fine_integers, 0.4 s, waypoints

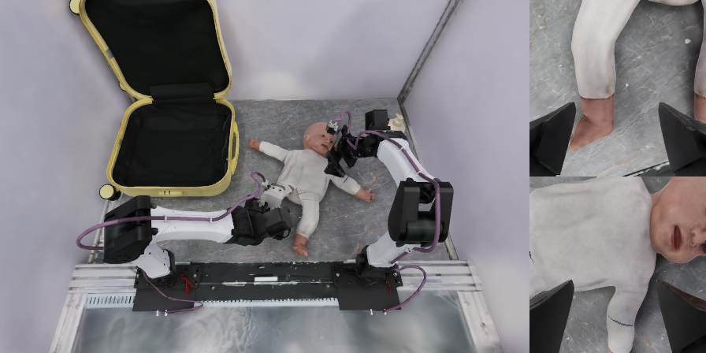R 349 -224 129, 35 65 -67, 86 -51 -5, 87. L 160 -3 74, 66 -23 -72, -35 -94 -2, 82. Camera -181 -8 937, 50 1 -86, 0 -100 -1
34861,-22404,12885,-22102,-12263,-9384,8675,15960,-307,7381,27635,-5118,11300,8212

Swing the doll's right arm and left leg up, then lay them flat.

39304,-16481,14003,-22958,-12527,-8501,8736,15807,-4774,10162,26840,-5218,11905,8236
